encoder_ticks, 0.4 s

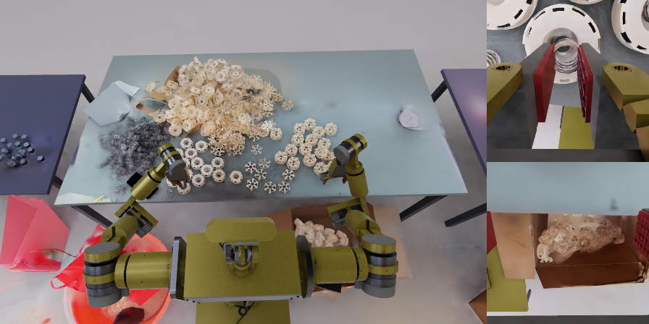R joints -58 83 -109 115 25 -143 -148, 409 -436 124, -2 -1 -100, 2 -100 1, 83. L joints -123 -86 136 -103 -30 120 -64, 445 276 53, 1 0 -100, 13 -99 1, 16. Camera -118 4 1367, 46 -2 -89, -3 -100 0
1387,2993,810,3359,2337,421,363,83,653,1074,3598,881,1712,3408,1325,16

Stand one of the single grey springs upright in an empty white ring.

1387,2993,810,3359,2337,421,363,83,654,1081,3589,892,1706,3400,1344,17
